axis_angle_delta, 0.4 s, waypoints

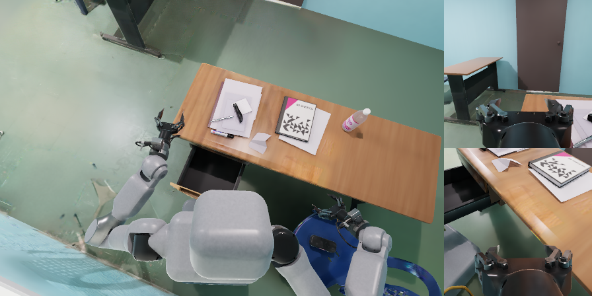R 177 -490 57, 56 32 -77, 58 -81 9, 88. L 544 212 218, 97 -13 -22, -14 -99 -2, 88. Camera 48 -11 1218, 31 0 -95, 2 -100 1

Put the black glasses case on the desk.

right position: -9.7 -5.6 -11.2; rotation: -0.51 0.51 0.69 17.4
